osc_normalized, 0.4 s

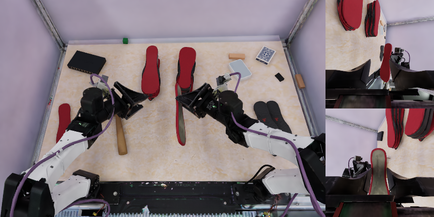R 293 -29 191, 70 67 -24, 5 -38 -92, 49. L 286 122 201, 69 -64 -34, 9 -39 92, 61. Camera -165 15 956, 49 3 -87, 1 -100 -3

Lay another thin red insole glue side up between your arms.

[0.046, -0.031, -0.210, -0.703, 0.011, 0.003, 0.32, 0.112, 0.313, -0.185, 0.678, 0.292, -0.121, -0.37]
